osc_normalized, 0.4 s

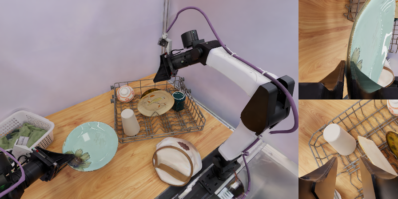R 385 -248 303, 64 62 -45, 55 -78 -30, 29. L 327 179 168, 56 -70 -45, -7 -58 81, 7. Camera -47 89 684, 60 -41 -68, -57 -82 0

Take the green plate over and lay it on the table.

[0.061, -0.298, -0.060, -0.215, -0.162, 0.117, 0.30, -0.168, 0.046, -0.129, 0.006, 0.082, -0.062, 1.00]
